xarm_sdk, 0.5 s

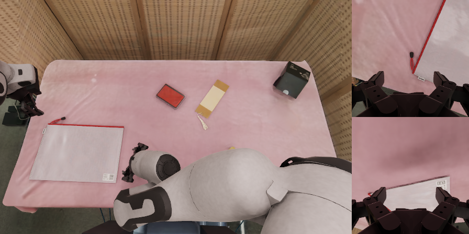R 340 153 78, 15 49 -86, -95 32 1, 85. L 533 510 165, 0 0 -100, -93 -37 0, 85. Camera 237 -19 870, 35 0 -94, 4 -100 2
right.set_servo_cartesian([340.1, 153.4, 77.8, 179.3, 31.0, -108.9])
right.set_gripper_position(850)
left.set_servo_cartesian([532.6, 510.5, 165.0, -180.0, -0.3, -68.4])
left.set_gripper_position(850)

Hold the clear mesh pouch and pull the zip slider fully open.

right.set_servo_cartesian([337.3, 143.8, 86.2, 180.1, 30.1, -108.4])
left.set_servo_cartesian([529.6, 509.4, 165.1, -179.9, -0.2, -68.5])
left.set_gripper_position(846)
